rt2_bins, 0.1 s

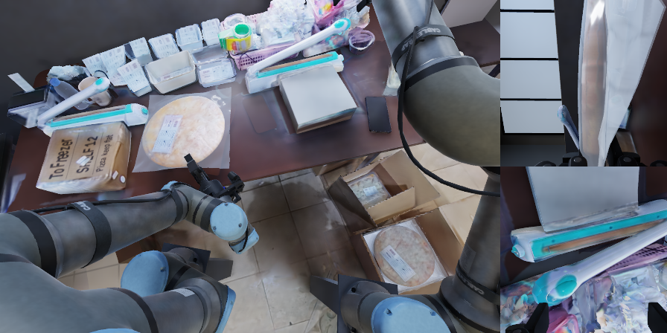R 853 -135 291, 20 43 -88, -29 88 37, 87. L 333 292 142, 72 70 -2, 0 -3 -100, 19. Camera 82 0 759, 38 15 -92, 16 -98 -9

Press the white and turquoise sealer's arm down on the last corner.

0 128 128 128 128 128 128 1 125 149 129 128 128 146 255
